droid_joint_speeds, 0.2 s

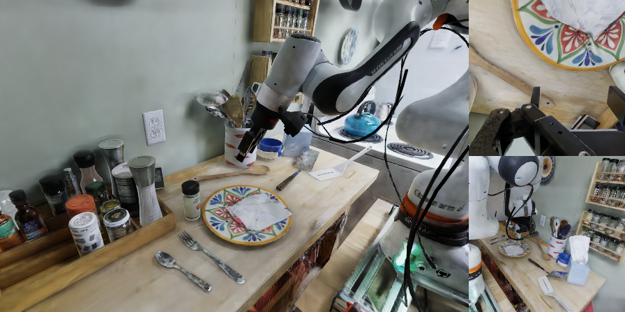R joints -95 36 109 -153 -63 149 43, 437 175 166, 31 16 -94, -35 94 5, 72. Camera 27 631 472, 63 -63 -45, -69 -72 4

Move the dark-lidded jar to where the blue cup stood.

[0.99, -0.25, -0.53, 0.34, 0.19, 0.23, -0.29, 0.18]
